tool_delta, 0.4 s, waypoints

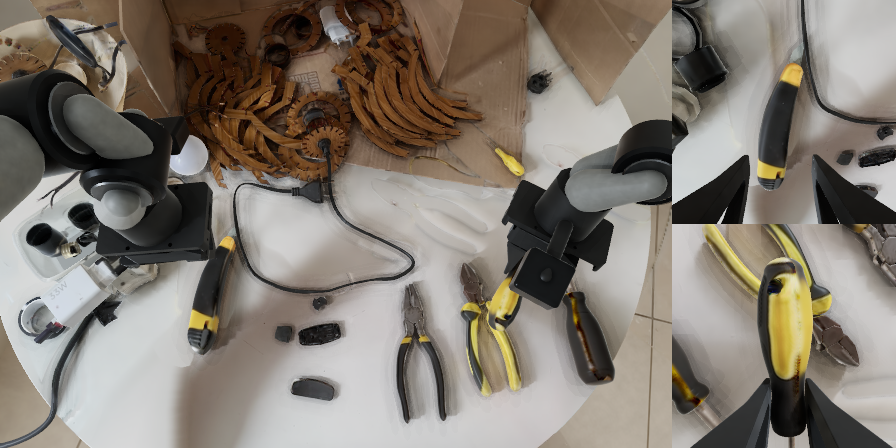R 204 548 176, -19 94 -28, -86 -2 51, 21. L -162 508 186, 12 99 0, 99 -12 3, 39. Camera 603, -1 92 39, 100 1 0

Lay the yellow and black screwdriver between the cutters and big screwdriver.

R514479507514501466479 L500500500500500500501
